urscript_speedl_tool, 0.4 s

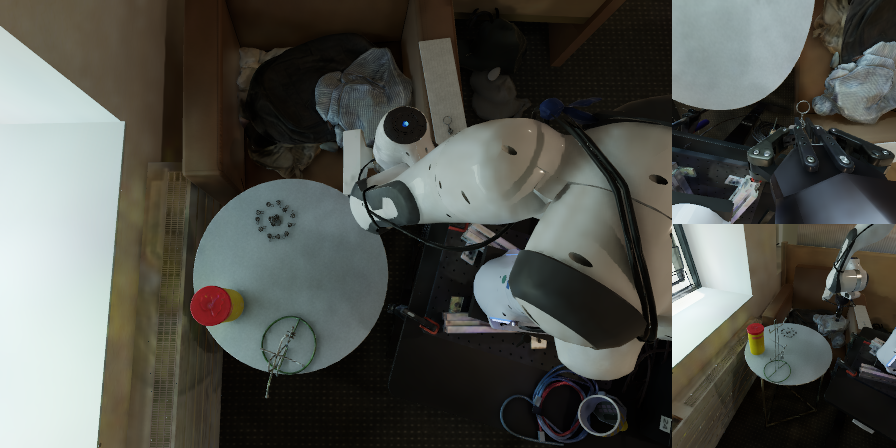R 122 973 262, 3 100 0, 2 0 100, 15. Camera 1011, 0 99 15, 100 0 0

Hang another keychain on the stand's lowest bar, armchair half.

speedl(in_tool([0.096, -0.112, -0.014, 0.04, 0.31, -0.56]), a=5)
rq_move(255)
